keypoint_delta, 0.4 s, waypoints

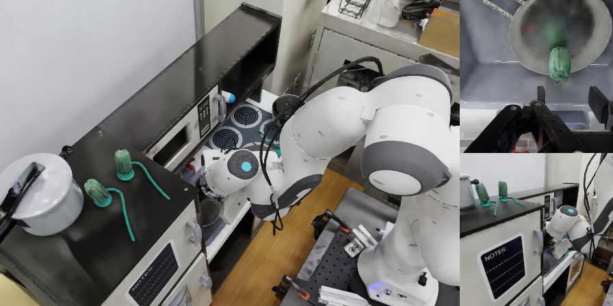R -108 942 520, -40 88 25, -55 -1 -84, 51. Camera 964, 0 81 59, 100 0 0

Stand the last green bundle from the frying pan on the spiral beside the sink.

R498526501499500498505502505
